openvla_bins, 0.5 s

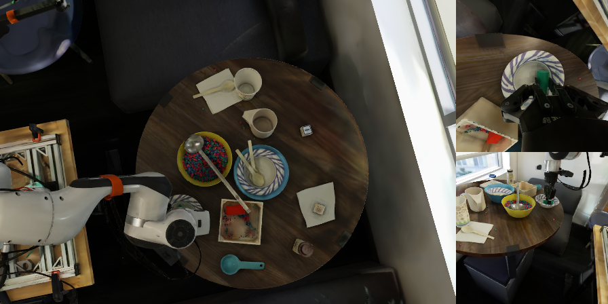R -166 200 1304, -15 2 99, -69 -72 -9, 30. Camera 1347, 0 -14 -99

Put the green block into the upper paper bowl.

128 128 130 128 128 128 33
